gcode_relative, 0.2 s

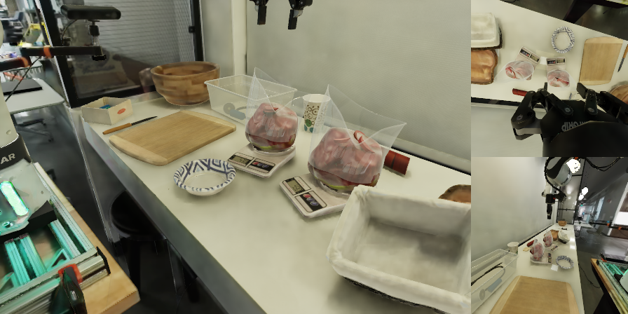R 541 -210 358, -3 9 -100, -10 99 9, 76. Camera 1 -667 416, 59 66 -47, 73 -68 -3

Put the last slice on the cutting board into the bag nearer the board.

G91 G1 X-0.4 Y0.6 Z0.8 A-2.0 B-0.4 C-1.3 S88.6
